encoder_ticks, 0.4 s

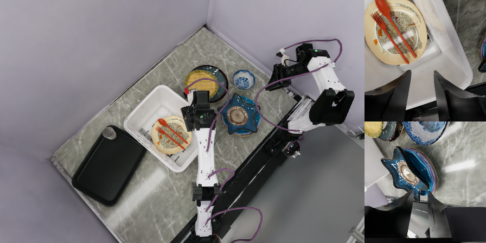R joints -50 86 66 -70 -39 -13, 217 -410 150, 49 41 -77, -42 -66 -62, 26. L joints -44 130 141 -82 -9 -14, 348 -7 194, 35 -12 -93, -48 -87 -7, 42. Camera 188 232 1119, 21 -22 -95, -72 -69 0
1477,3025,2799,1247,1600,1900,26,1549,3525,3653,1118,1944,1894,42

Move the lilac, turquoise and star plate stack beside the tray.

1444,3079,2841,1139,1696,1843,26,1462,3485,3644,1127,1990,2146,42
